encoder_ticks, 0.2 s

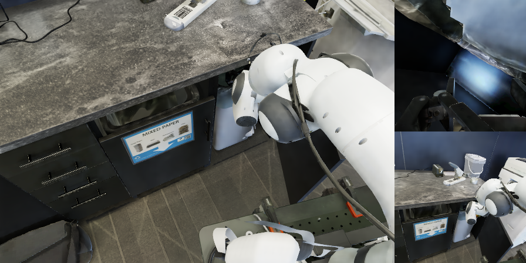R joints 16 88 -16 -62 -144 133 143, 826 5 -165, 95 -25 -18, 12 83 -54, 72. Camera 25 351 685, 51 -10 -85, -19 -98 0
2228,3047,1871,1345,409,3560,3672,72

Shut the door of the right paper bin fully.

2223,3047,1873,1347,403,3561,3678,74
